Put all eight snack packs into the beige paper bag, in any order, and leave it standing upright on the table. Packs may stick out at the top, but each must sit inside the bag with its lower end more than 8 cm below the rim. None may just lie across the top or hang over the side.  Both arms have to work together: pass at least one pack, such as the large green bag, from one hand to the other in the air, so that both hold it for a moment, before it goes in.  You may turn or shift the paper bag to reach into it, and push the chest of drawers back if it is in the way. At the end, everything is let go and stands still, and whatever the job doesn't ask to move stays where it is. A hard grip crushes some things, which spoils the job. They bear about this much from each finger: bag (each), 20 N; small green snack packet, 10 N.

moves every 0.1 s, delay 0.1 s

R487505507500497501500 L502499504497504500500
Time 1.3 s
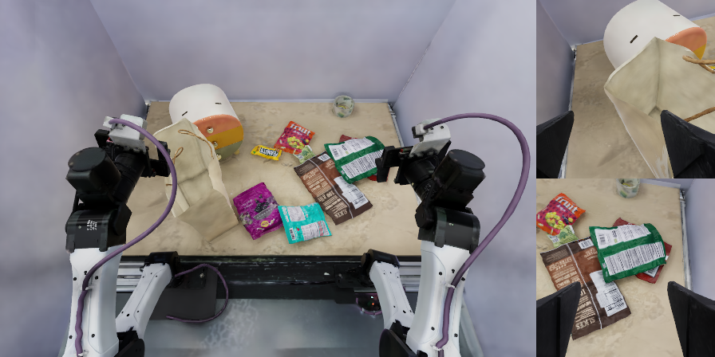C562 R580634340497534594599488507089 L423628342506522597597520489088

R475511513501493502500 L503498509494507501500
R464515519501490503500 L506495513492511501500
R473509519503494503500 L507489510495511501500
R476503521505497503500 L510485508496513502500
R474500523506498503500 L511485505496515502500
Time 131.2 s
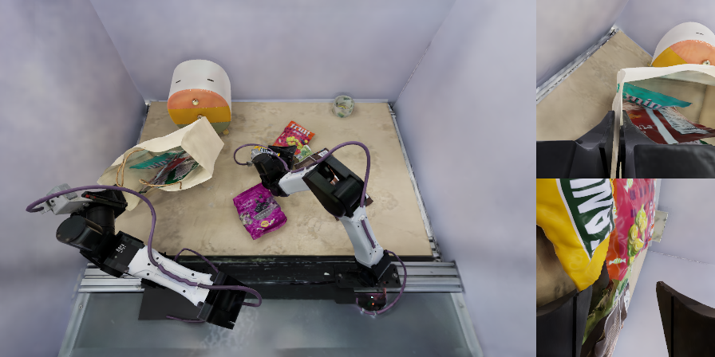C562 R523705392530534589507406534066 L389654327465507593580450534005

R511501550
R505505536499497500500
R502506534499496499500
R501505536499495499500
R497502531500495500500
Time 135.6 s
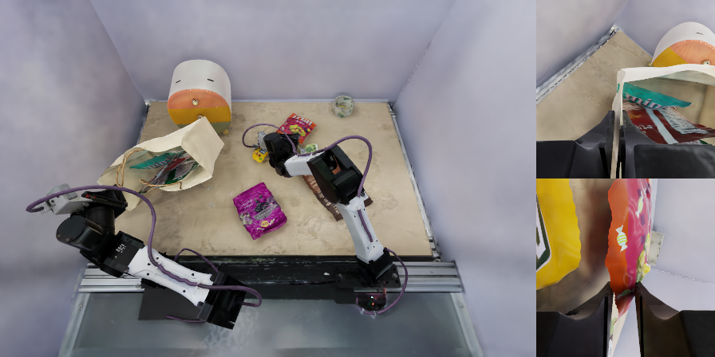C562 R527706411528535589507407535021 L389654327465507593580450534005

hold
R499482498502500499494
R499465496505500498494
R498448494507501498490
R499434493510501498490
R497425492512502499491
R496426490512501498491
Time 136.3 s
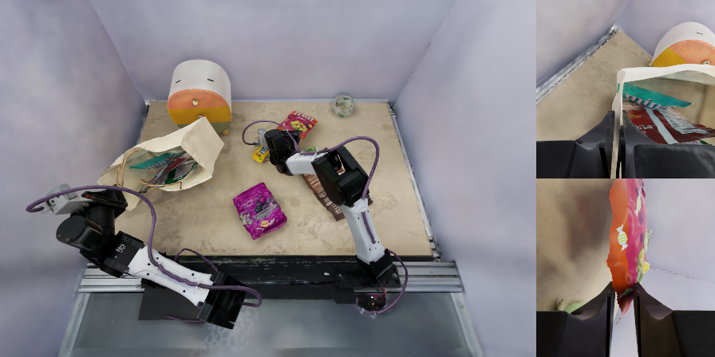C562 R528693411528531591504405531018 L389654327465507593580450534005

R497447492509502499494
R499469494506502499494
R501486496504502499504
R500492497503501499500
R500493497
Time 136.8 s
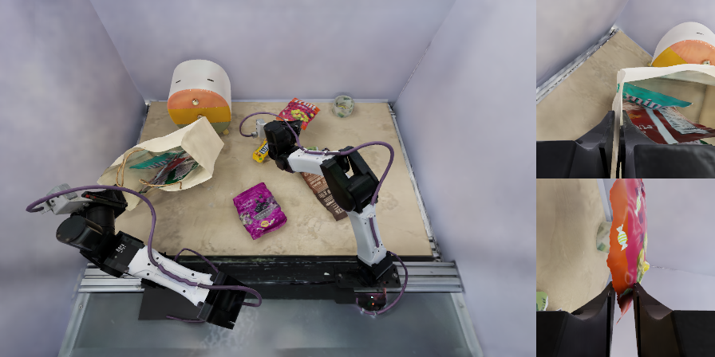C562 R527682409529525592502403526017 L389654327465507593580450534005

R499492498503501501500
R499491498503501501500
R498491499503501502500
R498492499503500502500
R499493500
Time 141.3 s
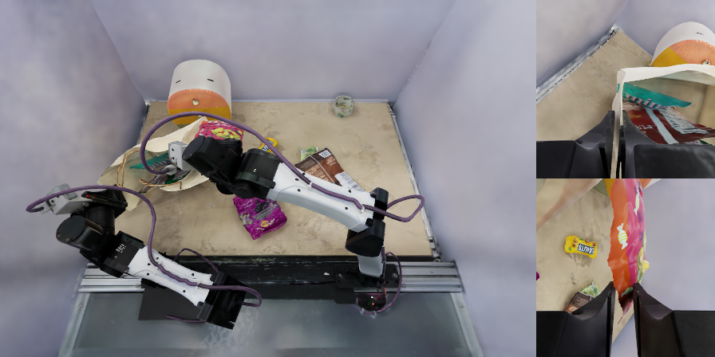C562 R468630342463545581512416552017 L389654327465508593580450534005

R492454456513491515500
R494463465512494513500
R494477478509497508500
R492482474507496506500
R491482470505494505500
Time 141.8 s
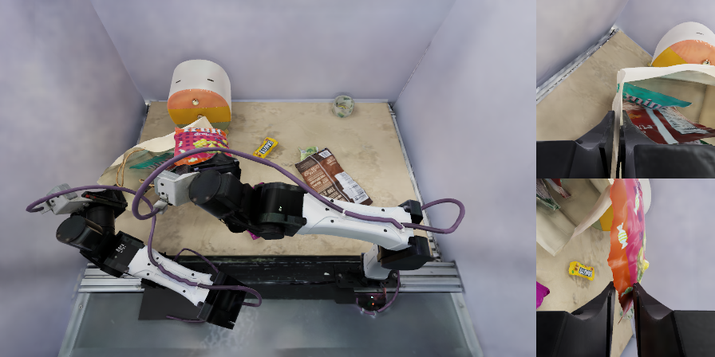C562 R465617325447530579517412544017 L389654327465508593580450534005

R493482462504492505500
R495482468503494505500
R496483468502493504500
R495486468500493503500
R494488466500492501500
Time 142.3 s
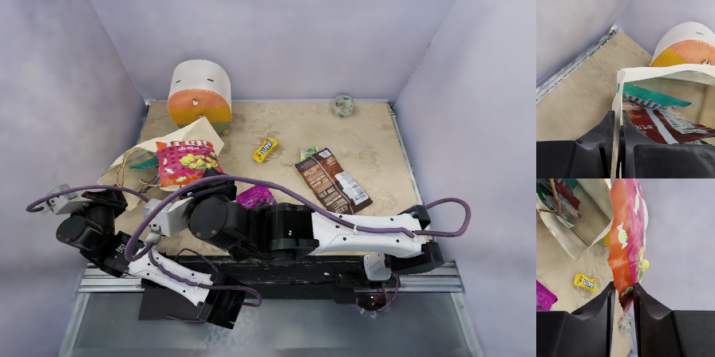C562 R462613311437526574515411544017 L389654327465508593580450534005

R494488467499492501500
R496488472498492500500
R496488479497493501500
R495492482497494500500
R493497482496494500500
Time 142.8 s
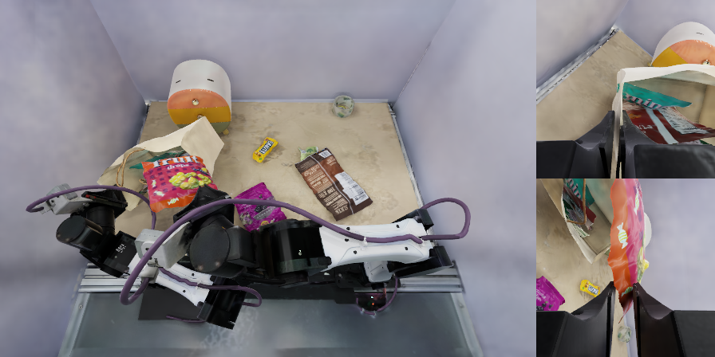C562 R461610300431527567509411545017 L389654327465508593580450534005

R492499483496494500500
R491501485496494500500
R491501486496495499500
R491500486496495500500
R490500485496495500500
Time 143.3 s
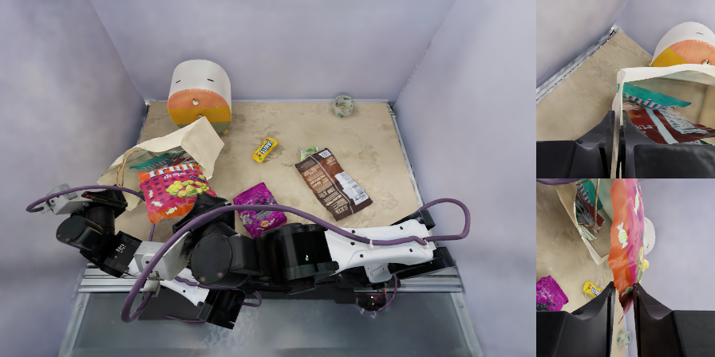C562 R461609296428529563505412547017 L389654327465508593580450534005

R489503487496496500500
R489505490497497499500
R489504493497498500500
R489505495497498500500
R488505494497498500500
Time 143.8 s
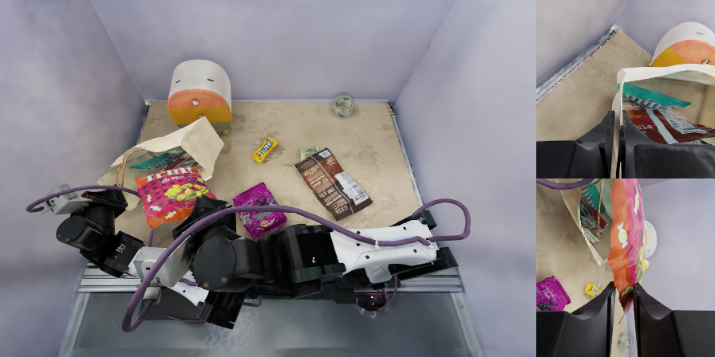C562 R461609294426530561504412548017 L389654327465508593580450534005

R488505495497498500500
R490505496
R493505497
R498502499
hold
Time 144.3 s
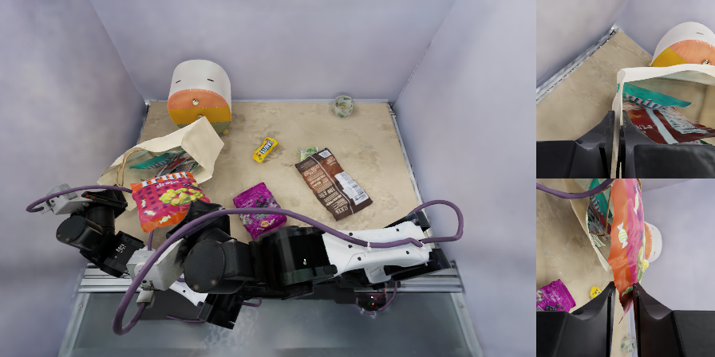C562 R458611293425532558502414550017 L389654327465508593580450534005

R501497501
R501497501
R501498501
R501498501
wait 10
R496506510498499501500
R492513519495497501500
R487520526494496501500
R486526531494496500500
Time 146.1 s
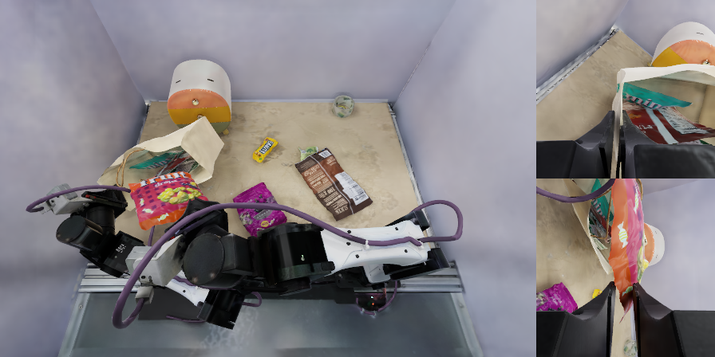C562 R457613297425533557503415553017 L389654327465508593580450534005

R485526528495495500500
R484523524496493501500
R483520524496493501500
R483520525497494501500
R482521525498494501500
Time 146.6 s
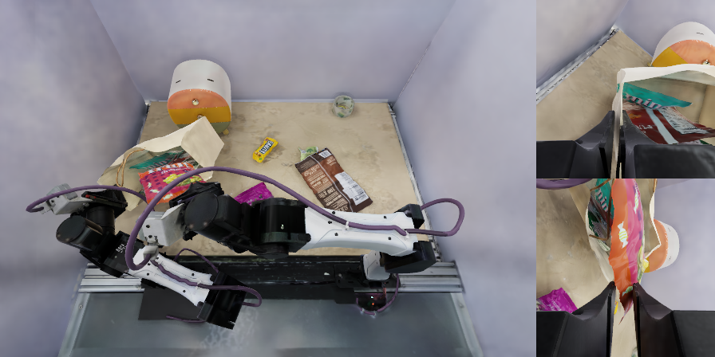C562 R453621310425537554502419559017 L389654327465508593580450534005

R479527525498494499500
R476533525498494497500
R473536526498494496500
R473536524499495495500
R476532521499495496500
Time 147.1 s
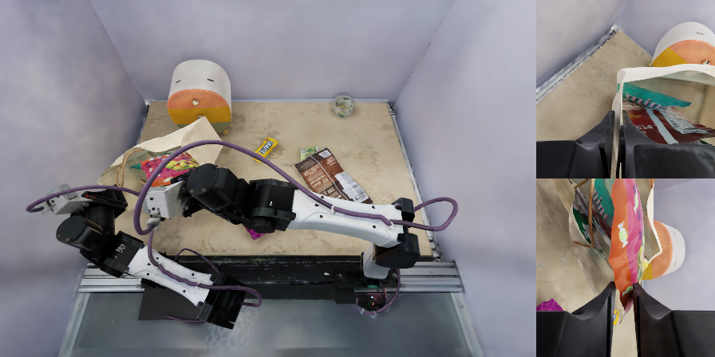C562 R448629322424540552501421561017 L389654327465508593580450534005

R480523517500495498500
R484511510500495500500
R486505508501496502500
R486504508501496502500
R486504509501497501500
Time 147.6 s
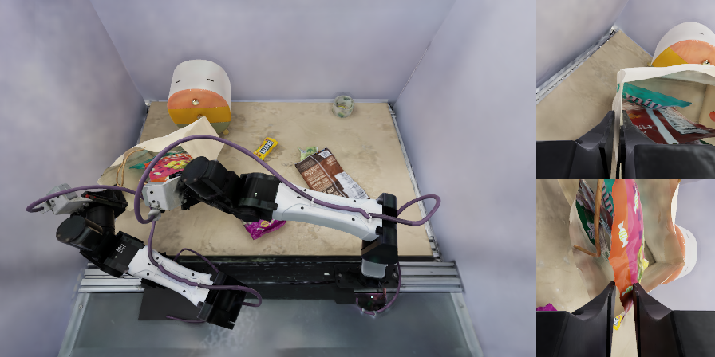C562 R445635327425543550497422563017 L389654327465508593580450534005

R487506510
R487506510
R489507509
R489507510
R490507510
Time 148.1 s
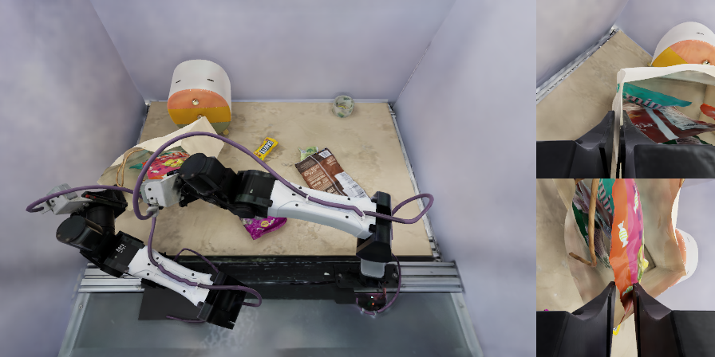C562 R443636329424543549496422563017 L389654327465508593580450534005

R491506509
R492506508
R493506507
R493506506
R493506506
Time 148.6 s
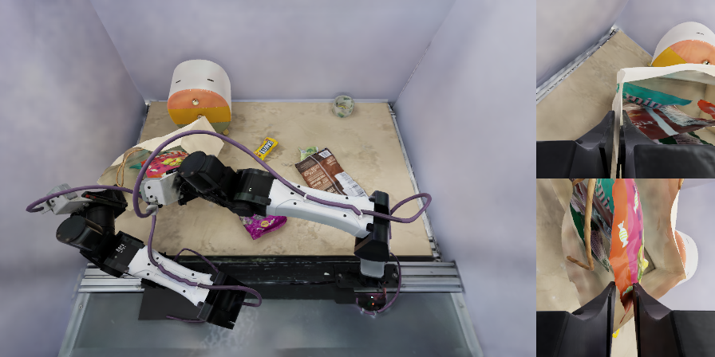C562 R442636330424543548496422563017 L389654327465508593580450534005

R493506506
R494506505
R497505504
R499501501
hold
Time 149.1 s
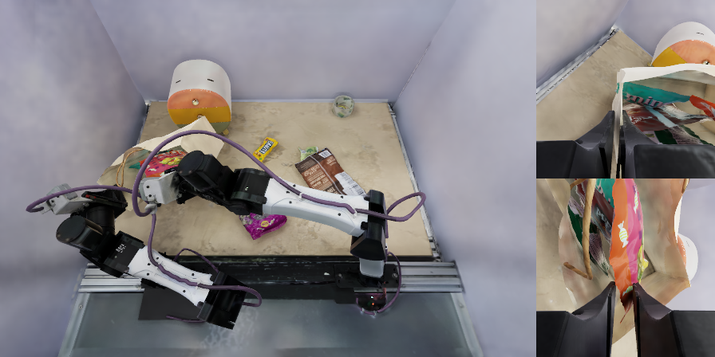C562 R440638331423542548496422562017 L389654327465508593580450534005

hold
hold
R501501500500500499524
R501501500500500499524
R501501500500500499519
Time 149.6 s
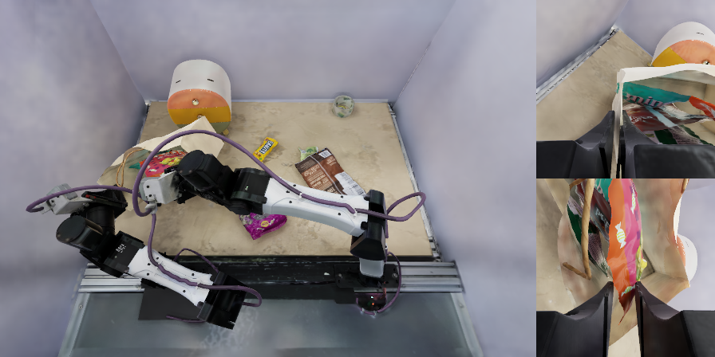C562 R441638331423542548496421562039 L389654327465508593580450534005

hold
hold
hold
hold
hold
R501502499
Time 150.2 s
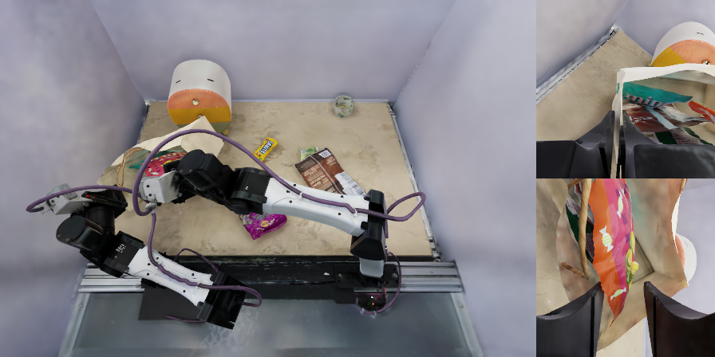C562 R440637331423542548496421562041 L389654327465508593580450534005

R509494489
R517487479
R521483476
R529474470
R535466466
R535469469
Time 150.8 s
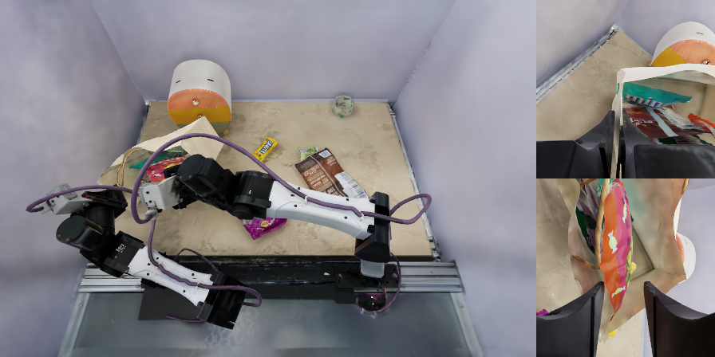C562 R444633325423543548494421560041 L389654327465508593580450534005

R542482473499499500500
R548498478499497497500
R540510485499497495500
R536518493500494496500 L503494508497502503500
R532525499502490497500 L505488517493504505500
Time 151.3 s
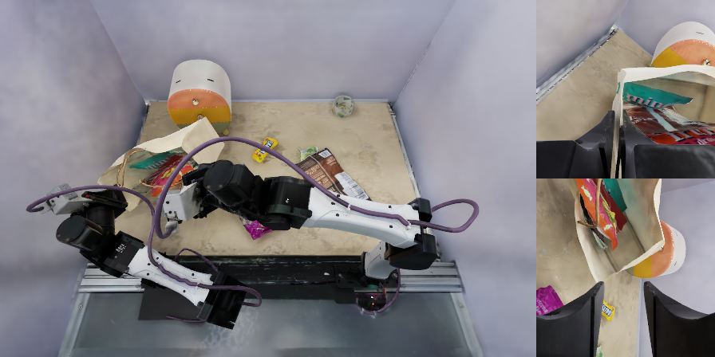C562 R457626319422541547494420559041 L390654328465508593580450534005

R534537504503487496500 L506483524490506507500
R534534508504487498540 L505483526488505507500
R530526506505486502540 L503485524488502507500
R527525502506485503534 L505485523488501508500
R517517497505487503508 L502489515491500506500
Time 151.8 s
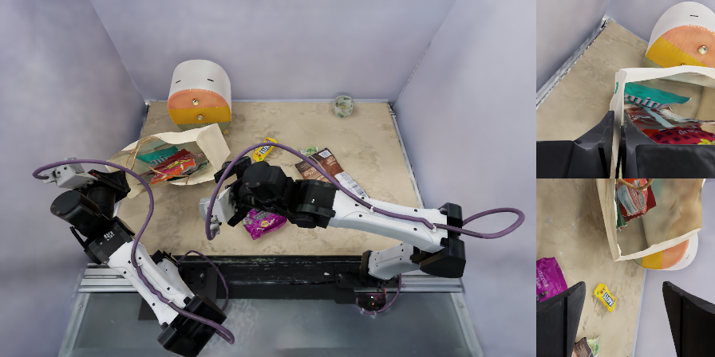C562 R472641323421545540482419555082 L394648338475517595588464530006

R516518498505487503505 L502490515492499505500
R517521499505487503500 L503490516491499506500
R526531501505487502500 L507487521490501508500
R521524499504490502500 L504489516492500507500
R519521496504489503500 L503490515492499506500
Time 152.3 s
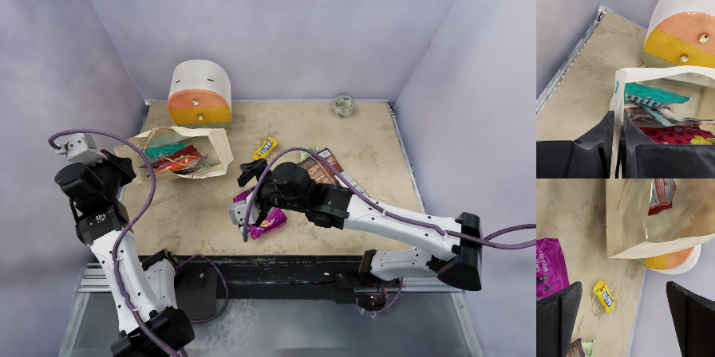C562 R482651327418544536477416550086 L398645346479527594593475528006

R518522495504488504500 L506490516492499507500
R525533497504487502500 L509489522490500509500
R521527497503490501500 L505490517493499507500
R519526494504488502500 L505490516493498507500
R518526492505487503500 L506492517493498508500
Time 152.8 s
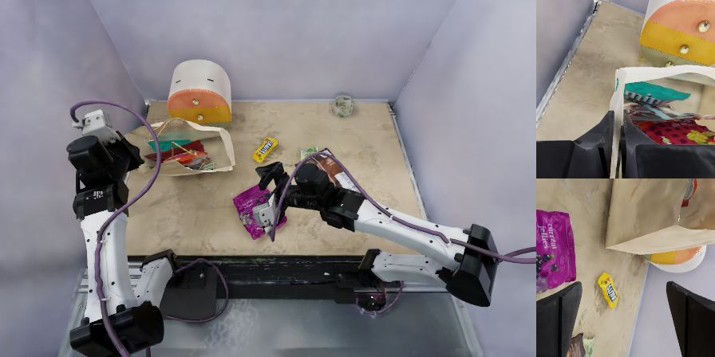C562 R490659330415542531474414544086 L403643353480535591595485527006

R526536493505486502500 L511492521491499509500
R520529493503489502500 L506490516494499508500
R518527490504487502500 L502493509497499505500
R517528488505486502500 L501497502
R524536489505486501500 L503497499
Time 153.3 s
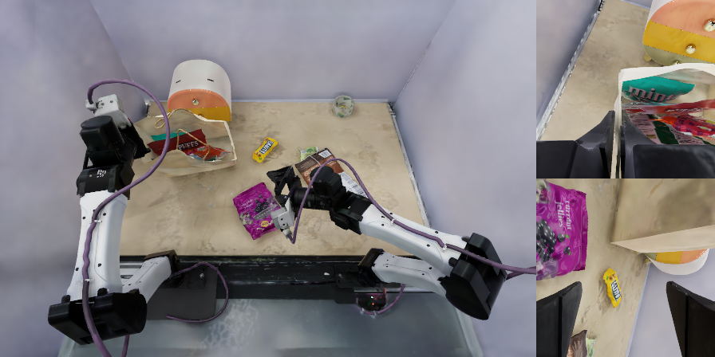C562 R499669331412539526471412537086 L405642359476541588595494529004

R520531490503489501500 L503497500500501502504
R517531486504487501500 L503497500
R517532484505486502500 L503497500
R521539484504486502500 L502497500
R518536485502488501500 L502498500
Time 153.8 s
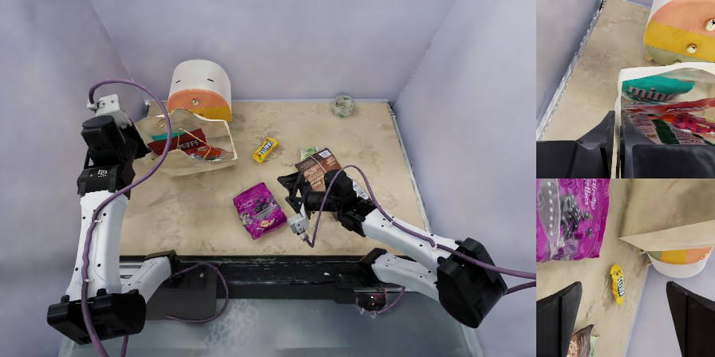C562 R509680333410538523469410529086 L405642359475541588595495529004

R509532482502488502500 L502498500
R504527480502489502500 L501498500
R504529480501491502500 L501498500
R505527482499493502500 L501498500
R504523484499494502500 L501498500
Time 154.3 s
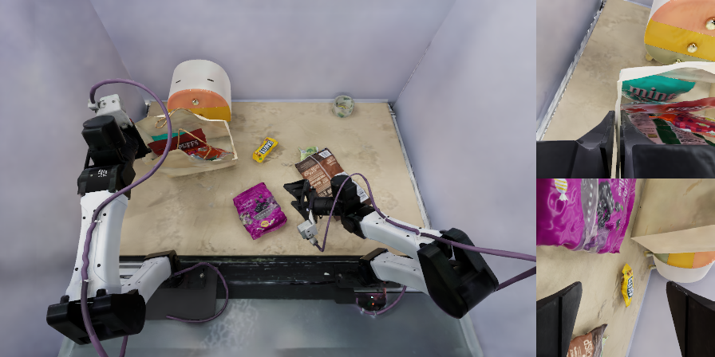C562 R512689332409537518467408523086 L405642358475541588596496529004

R504519484499494502500 L501498500
R504518484498494502500 L501498500
R504519483498494501500 L501498500
R504521482497495501500 L501498500
R504521481496495501500 L501498500
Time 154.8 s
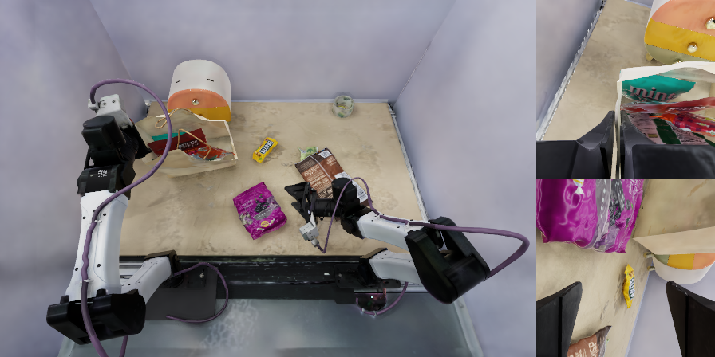C562 R513692332408535517468407520086 L405642358475541588596496529004

R504517481496495501500 L501498501
R503513483496496501500 L501498501
R503511482496496501500 L501498501
R503512482495496500500 L501498501
R503514481494496500500 L501498501
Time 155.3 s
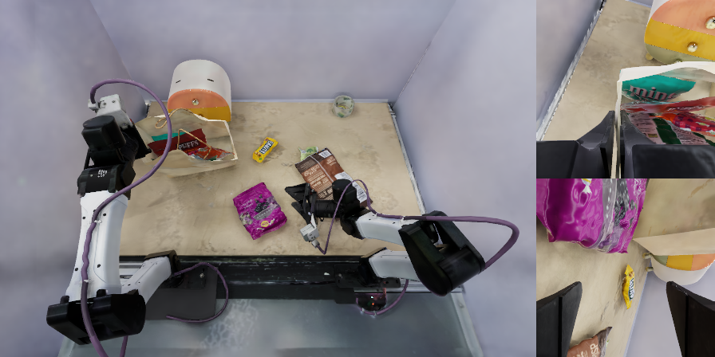C562 R513693332408534518469407517086 L405642358475542588596496529004

R503514481493496500500 L501498501
R503512483494497500500 L501498501
R502507490496498500500 L501498501
R501503495 L501498501
L501498501
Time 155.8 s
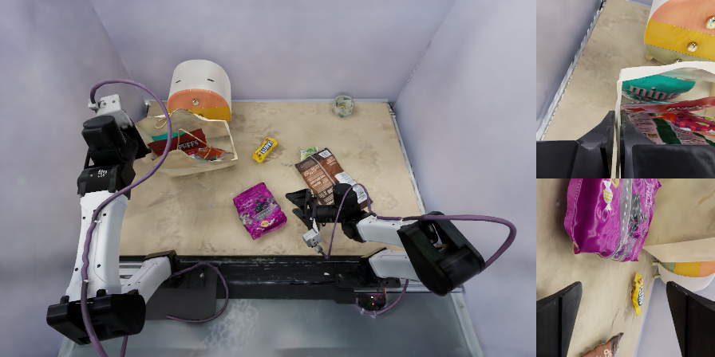C562 R513696328407535513468407521086 L405642358476542588596496529004

L500498501
L500498501
L500498501
L500498501
L500498501
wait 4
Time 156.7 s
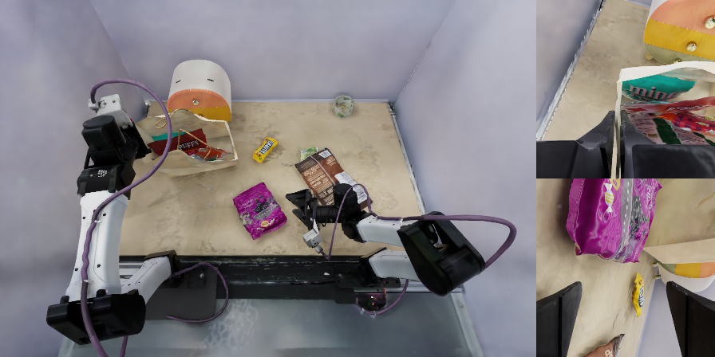C562 R514696327407535512468408521086 L406642358476541588596496528004

hold
R498503501
R496505501500499500500
R494507502
R494507503
R492504503
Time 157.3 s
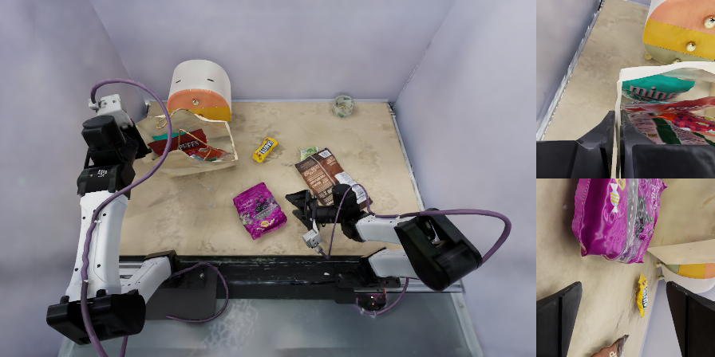C562 R513699327407536511467408523086 L406642358476541588596496528004

R491502503502498501500
R491504503
R492504504
R491502505503499501500
R490501506504499501500
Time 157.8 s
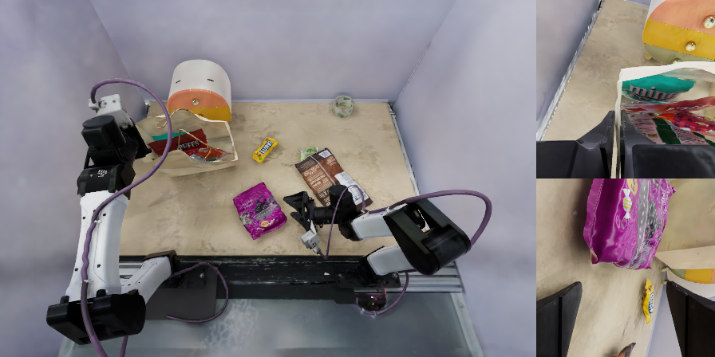C562 R512702327407536509467409523086 L406642358477541588596496528004

R491501506504499501500
R492501506503499501500
R493500507503500501500
R494502506
R500500500500500500500
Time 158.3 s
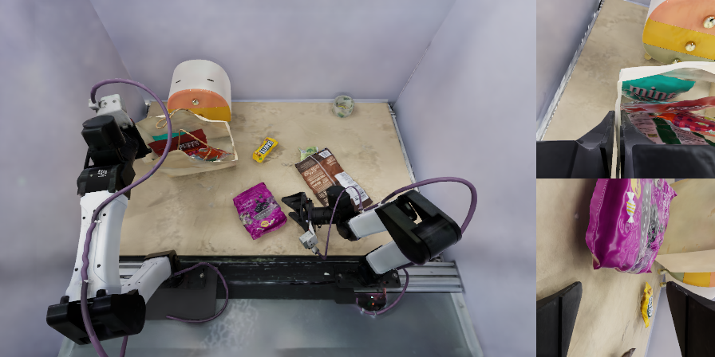C562 R510702327407535509467408521086 L406642358477541588596496528004

R500500500
hold
hold
hold
hold
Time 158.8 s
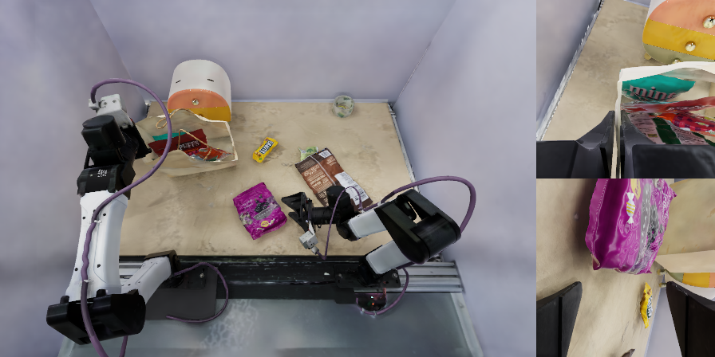C562 R511702327407535508467408521086 L406642358477541588596496528004

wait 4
R486499504501501500500
R473498508502501501500
R460498509
R454498514502503501500
R454498516501505500500
R454498516500505500500
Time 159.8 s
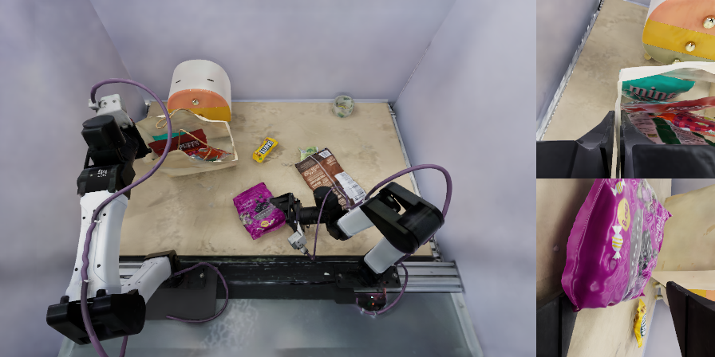C562 R497702327406535505466408518086 L406642358477541588596496528004

R454499516500505500500
R454499515500505501500
R468499513500505501500
R482499511500505501500
R494500510500505500494
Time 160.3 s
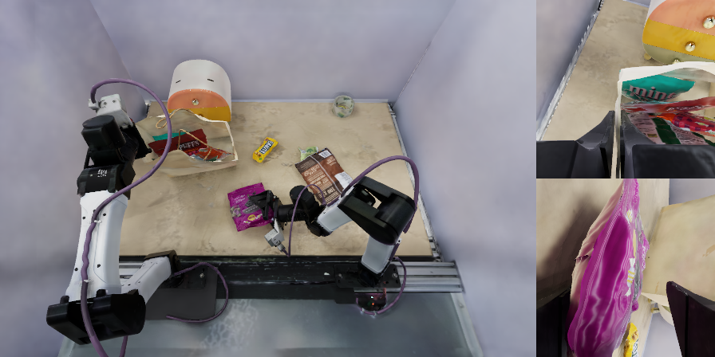C562 R483702329407535506466408519086 L406642358477541588596496528004

R496500509501504500494
R496499508501503501490
R495497507502502501494
R495497506502501502495
R495495505502501502500
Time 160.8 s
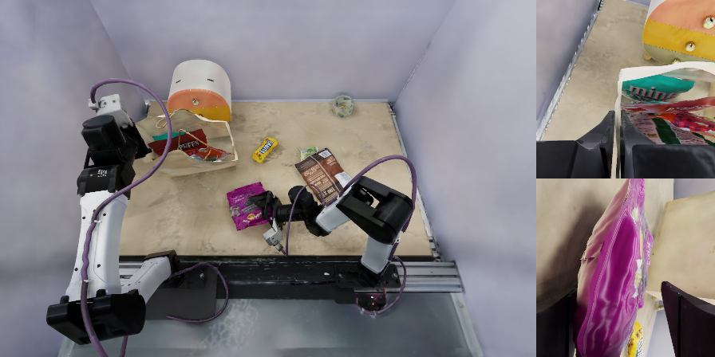C562 R483704330407537509466409521076 L406642358477541588596495528004

R496495503
R498495502
R498495501502499502494
R498495501502499502494
R498495501502499502489
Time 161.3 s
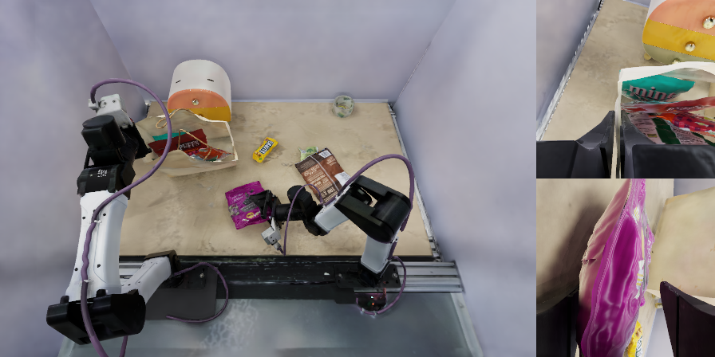C562 R483704331408537510466409522070 L406642358477541588596495528004

R498494501502499502491
R498494501502499502493
R498495500
R499496500
R499497499
